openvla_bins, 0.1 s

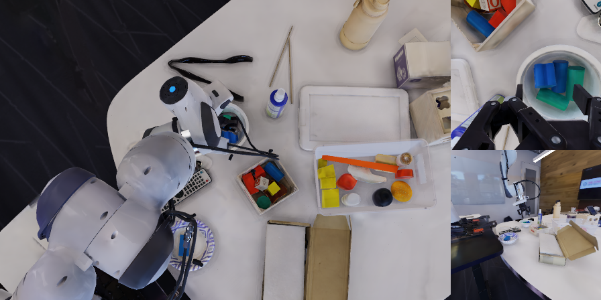R -3 -55 1343, 32 23 92, -94 -5 34, 68. Camera 1428, 0 -19 -98

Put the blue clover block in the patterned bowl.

128 128 127 128 128 128 198
